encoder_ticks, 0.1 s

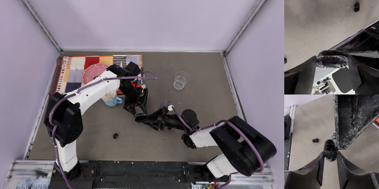R joints 31 96 16 76 -45 11, 222 -24 115, 24 97 -5, 94 -24 -26, 25. L joints -35 118 97 -64 32 -26, 258 5 121, -25 -47 -85, -11 -86 51, 62. Camera 12 -10 801, 45 1 -89, 1 -100 0
2401,3143,2227,2916,1540,2169,25,1649,3390,3155,1316,2408,1749,62

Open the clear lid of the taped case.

2376,3181,2248,2937,1442,2023,10,1653,3388,3151,1319,2412,1751,40
